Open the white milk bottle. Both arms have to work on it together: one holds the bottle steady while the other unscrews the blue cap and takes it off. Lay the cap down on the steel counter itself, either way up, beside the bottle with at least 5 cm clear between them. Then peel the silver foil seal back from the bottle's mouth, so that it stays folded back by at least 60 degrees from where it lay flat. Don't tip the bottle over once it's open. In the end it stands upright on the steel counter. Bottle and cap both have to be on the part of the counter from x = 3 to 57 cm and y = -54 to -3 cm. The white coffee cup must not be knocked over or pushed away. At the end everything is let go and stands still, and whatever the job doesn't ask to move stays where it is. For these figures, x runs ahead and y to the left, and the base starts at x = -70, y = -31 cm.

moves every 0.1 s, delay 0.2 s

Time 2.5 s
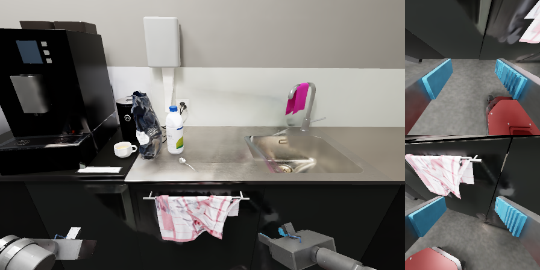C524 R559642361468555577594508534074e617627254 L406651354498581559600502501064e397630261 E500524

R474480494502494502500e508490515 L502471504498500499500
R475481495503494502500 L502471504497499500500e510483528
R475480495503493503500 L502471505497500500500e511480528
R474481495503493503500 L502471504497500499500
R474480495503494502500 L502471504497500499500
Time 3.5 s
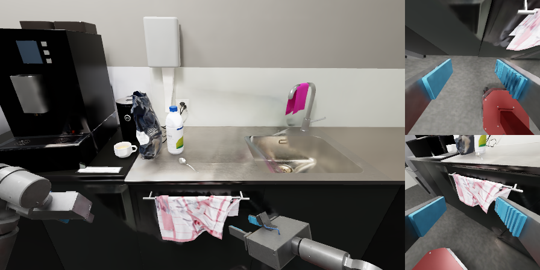C524 R530621354444543571581511558074e616621266 L407621358498588548600501502064e402608290 E500524

R474480494504494503500 L502471504497499499500
R474480494504494503500 L502471504497499500500
R474480494503494503500e496490516 L502471504498500500500
R474480494503494502500e497489517 L502470504498500499500
R475480494504494502500 L502471504497500499500
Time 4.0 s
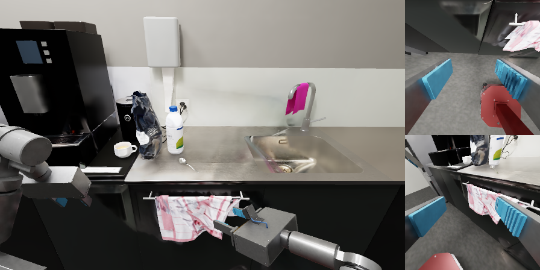C524 R516610350434536566573510568074e612619272 L407606360498591542600501504064e404593300 E500524

R475480494504494503500 L502471504497500500500
R474480494503494503500 L503471504497500500500
R474480494503494503500 L503471504497500499500
R474480493504494503500e493489515 L502471504497500499500
R474480493504494502500e494487515 L502471504498499500500
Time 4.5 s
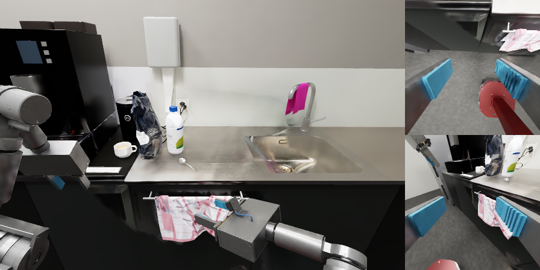C524 R503600347425528560565509576074e608615279 L408592362498593536600500505064e405576306 E500524

R475480494504494502500 L503471504498499500500
R475480494504494503500 L503471504497500499500
R475480493504494503500e494476498 L503472504
R485486496502497502500e500475495 L501480503496500500500e498469500
R485486497502497502500e497477494 L502480503497500500500e501470500
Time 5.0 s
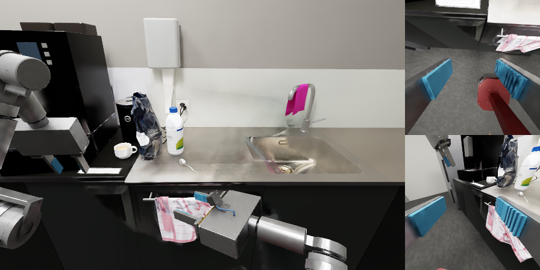C525 R486592345417520552554505584074e601611287 L405580366498595533600499507064e402562309 E500524

R489489497501497501500 L502483503497500500500
R486486497502497501500 L502481502
R488489498502498501500 L501484502498500500500
R485486496502497502500 L502482503
R489490497501497502500 L502484502498500499500
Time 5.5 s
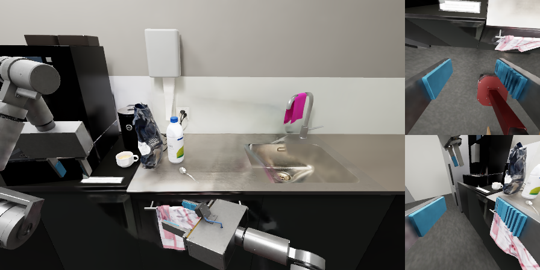C524 R481601346414516549550503587074e602616286 L408586369498596528600500508064e404564311 E500524

R485486496502496502500e496478501 L502481502
R488489497502498501500e497480501 L502484502498500500500
R486486497503497502500 L503482503499500500500
R489488498502497502500 L502485502499500499500
R486486496502497502500 L502482502
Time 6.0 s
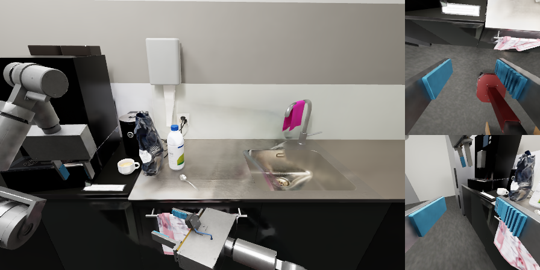C524 R472602340411511544545501589074e596613281 L406585367498597525600500508064e401559307 E500524

R488489498 L502485503498500500500
R495493499 L501492502
R499497500 L501495500
L501498499
L501498500
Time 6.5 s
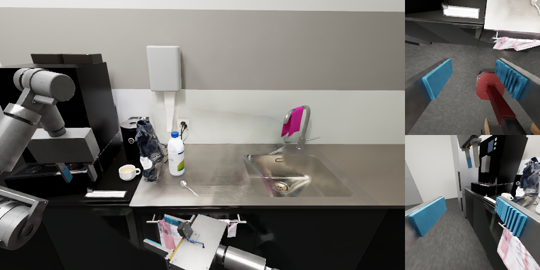C524 R469610342409508541541500591074e595618282 L409592371498597522600500509064e404562310 E500524

L501498500
L501497500
L501498500
hold
hold
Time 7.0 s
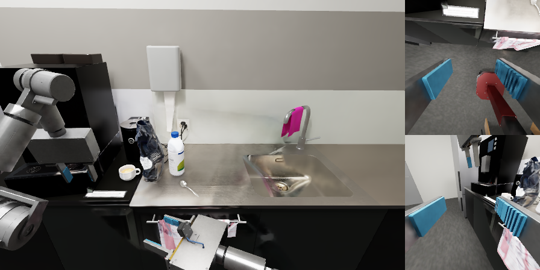C524 R469610342409508541541500591074e595618282 L409592371498597522600500508064e404562310 E500524

B505500498
B510500495
B515500493
B517500491
B518500491
B518500491
B518500490
B518500490
